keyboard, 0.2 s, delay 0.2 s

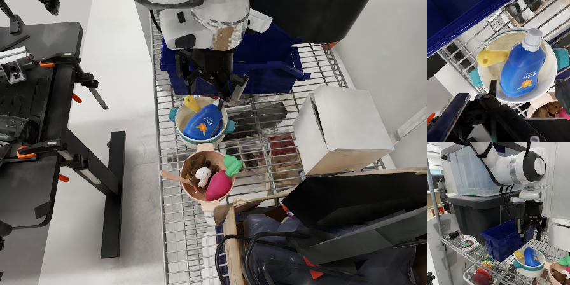R -17 479 348, -12 99 -4, 86 9 -50, 69. Camera 611, 0 89 45, 100 0 0

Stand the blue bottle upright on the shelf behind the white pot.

> d1 f1 s1 e1
